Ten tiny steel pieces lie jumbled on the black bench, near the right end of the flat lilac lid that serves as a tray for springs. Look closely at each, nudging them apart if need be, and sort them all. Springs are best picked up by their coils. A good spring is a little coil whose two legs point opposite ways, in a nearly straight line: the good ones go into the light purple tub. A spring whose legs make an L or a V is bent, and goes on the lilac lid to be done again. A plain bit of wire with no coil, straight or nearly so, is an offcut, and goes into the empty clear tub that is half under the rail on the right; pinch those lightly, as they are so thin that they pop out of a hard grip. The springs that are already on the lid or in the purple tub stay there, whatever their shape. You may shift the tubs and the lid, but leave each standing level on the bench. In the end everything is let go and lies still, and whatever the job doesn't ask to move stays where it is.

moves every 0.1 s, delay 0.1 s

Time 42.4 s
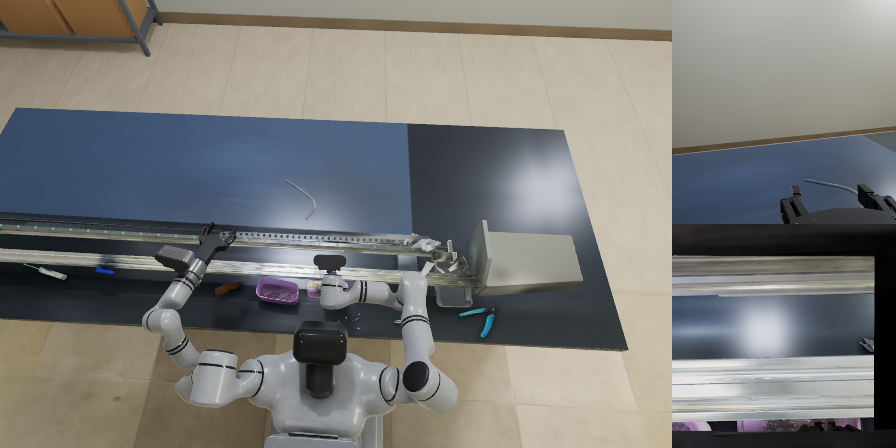C562 R500826358502596530600500493006e550750329 L414763388528528592596498472066e410780281

R499504501
R499502499499499501514
R500500499499500501512
R501494499500501500507
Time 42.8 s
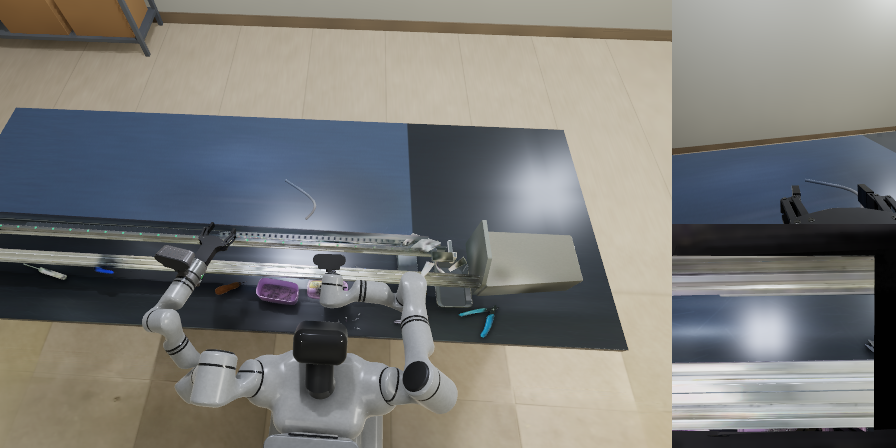C562 R499827359501596529600501494014e550750329 L414763388528528592596498472066e410780281

R501489497
R501493497500500500495
R502500497500500500495
R502503497500500500494
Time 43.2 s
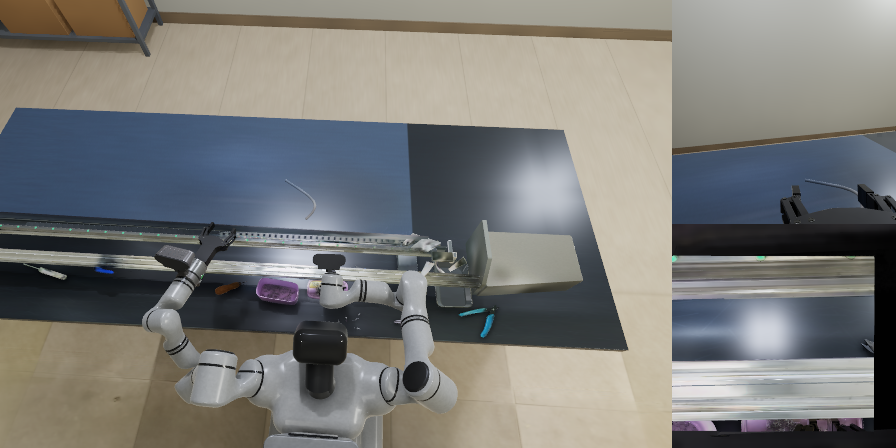C562 R499825358501596529600501493015e550749330 L414763388528528592596498472066e410780281

R502502499
Re501496502
Re501496502
hold
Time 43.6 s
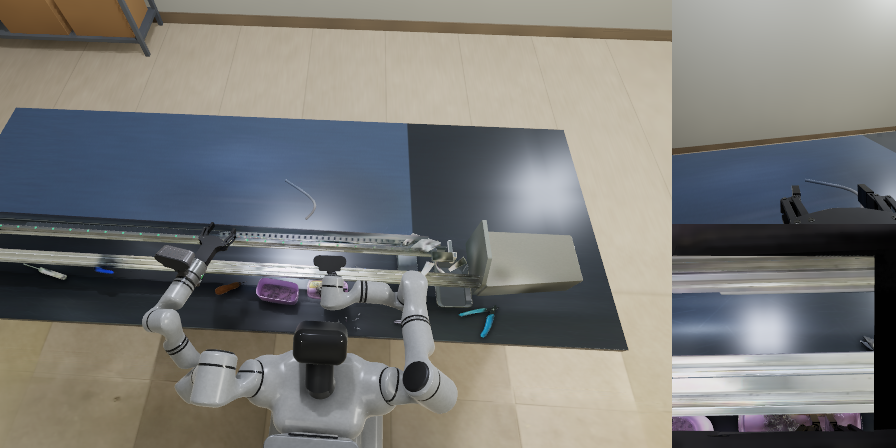C562 R500826357501596529600500493010e551749330 L414763388528528592596498472066e410780281

hold
hold
hold
R503501482494499500500e502503499
R508499442482495500500e507511494
